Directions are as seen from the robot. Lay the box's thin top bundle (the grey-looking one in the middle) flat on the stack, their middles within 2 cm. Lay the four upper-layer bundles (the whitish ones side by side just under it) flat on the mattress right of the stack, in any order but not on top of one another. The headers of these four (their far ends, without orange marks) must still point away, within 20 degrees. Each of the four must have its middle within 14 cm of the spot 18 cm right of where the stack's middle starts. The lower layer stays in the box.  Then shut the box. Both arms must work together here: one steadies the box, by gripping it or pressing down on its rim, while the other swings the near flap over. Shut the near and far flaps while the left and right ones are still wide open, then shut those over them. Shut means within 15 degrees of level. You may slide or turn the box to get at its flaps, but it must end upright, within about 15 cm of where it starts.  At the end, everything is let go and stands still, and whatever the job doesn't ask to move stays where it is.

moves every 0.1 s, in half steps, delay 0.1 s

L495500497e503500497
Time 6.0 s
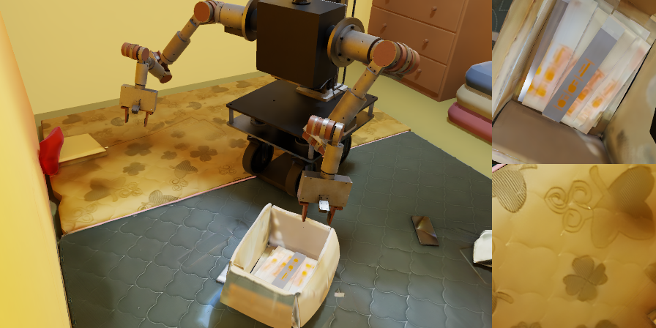C534 R384718641479595479402480506072e404695719 L555723493485597483401485501072e577702563

R503502500 L485504495497506497500e509504492
R503502500 L467504490495512497500e519508483
L450508486493516495500e527510470
R504502502 L440516490492520491500e536510462
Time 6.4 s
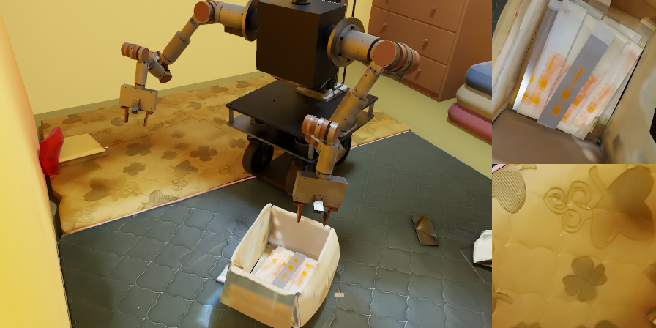C534 R384718641479595479402480506072e404695719 L549722491484597480401485508072e580703560

R503502500 L434526498492524488500e541510455
L436540512494528487500e546510453
L443558527495528483500e549508450
L460580542498526477500e551504449
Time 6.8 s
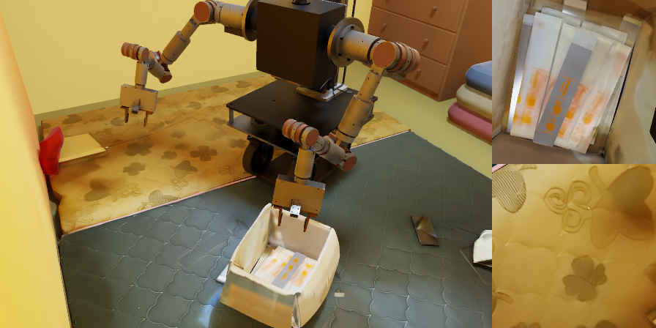C534 R384718641479595479402480506072e404695719 L535728491487597478404493526072e588704550

L480596553500526473500e551502449
L505610560503522470500e551498452
L532618563504518469500e549496456
L556616560505516466500e547496460
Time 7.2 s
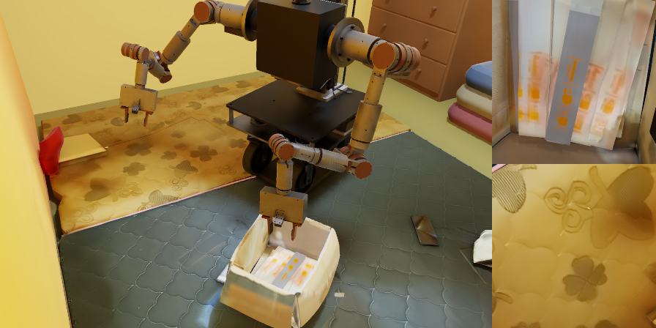C534 R384718641479595479402480506072e404695719 L531748502502598480410510542072e598704539

L574610555505512466500e542494465
L581598545503508470500e537496472
L579580537501506475500e532496479
L565560528501504480500e525498486
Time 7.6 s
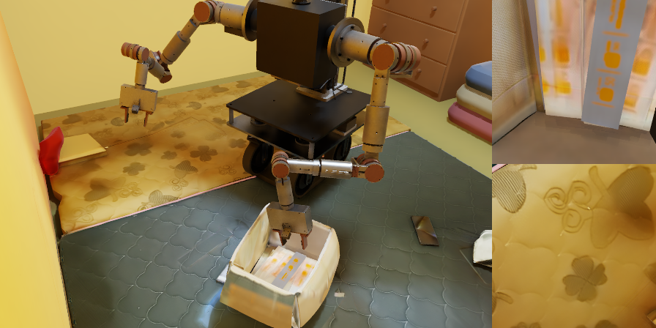C534 R384718641479595479402480506072e404695719 L545769511522596482418528549072e606703531

L542536516501502489500e515500492
L519516510e507502499
L507506507
L503504506
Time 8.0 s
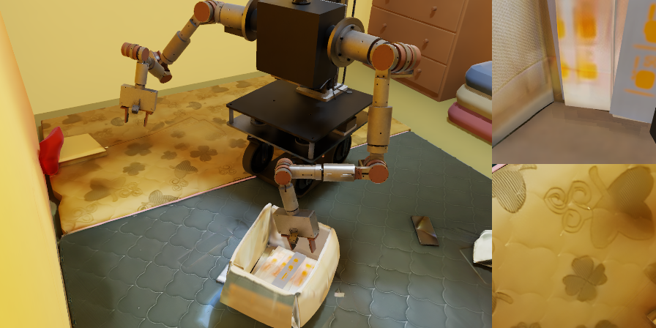C534 R384718641479595479402480506072e404695719 L552774513528594482420534550072e609702529

L503504506
L503506506
L503506506
L503502503
hold
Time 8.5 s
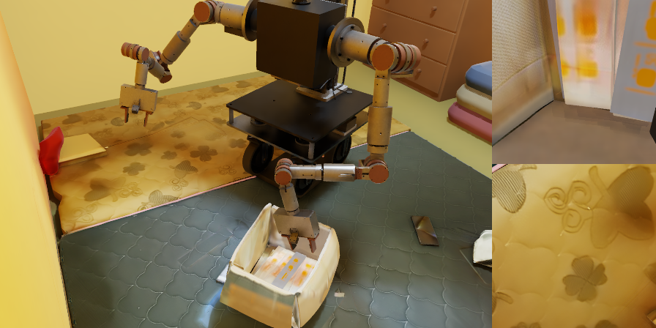C534 R384718641479595479402480506072e404695719 L553775514529594482420534550072e609702529

L507502493
L515502484
L519500480
L518500481
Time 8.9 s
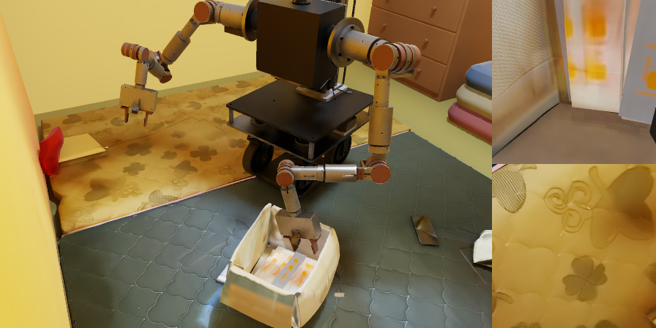C534 R384718641479595479402480506072e404695719 L555775512529594482421534550072e611702529

L517500482
L515500487
L513500488
L513502488
